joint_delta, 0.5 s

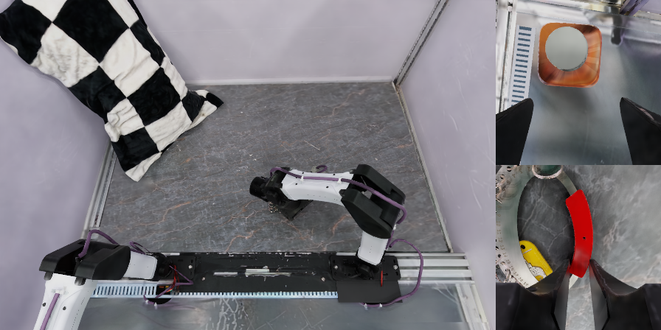R joints 58 104 63 -61 27 115, 181 -98 17, 27 -39 -88, -81 -58 1, 21. L joints 171 97 90 -68 42 66, -329 449 192, -9 70 -71, 99 15 2, 86. Camera -167 14 956, 48 3 -88, 1 -100 -3

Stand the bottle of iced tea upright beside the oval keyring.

R500500500500500500479 L447534464589491480501
